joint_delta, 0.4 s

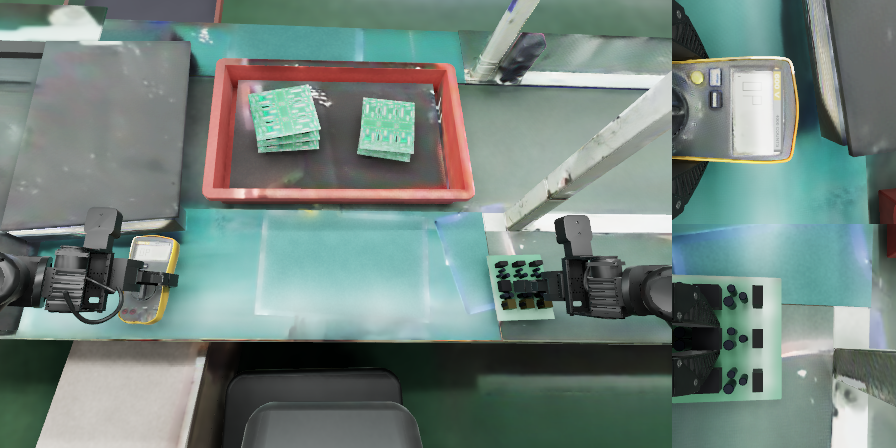R joints -65 -100 71 -114 -124 63 -32, 326 -459 54, 18 1 -98, 4 -100 0, 22. L joints 71 88 67 -120 143 59 58, 332 357 55, 14 0 -99, -5 -100 0, 86. Camera 165 7 869, 35 -5 -94, 0 -100 5

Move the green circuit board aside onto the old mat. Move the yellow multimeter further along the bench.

R501492508521539503545478 L503488497513487506488459
